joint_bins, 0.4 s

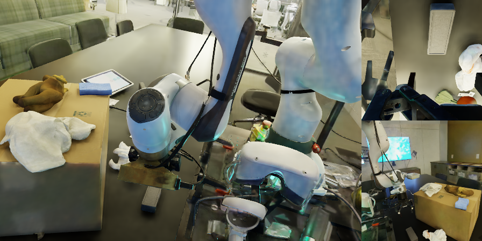R joints 42 22 -10 -145 -42 146 153, 346 129 175, 3 -48 -88, 99 13 -3, 78. Camera 193 678 690, 16 -85 -51, -95 -28 16

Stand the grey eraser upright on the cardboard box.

149 165 112 146 141 147 130 235
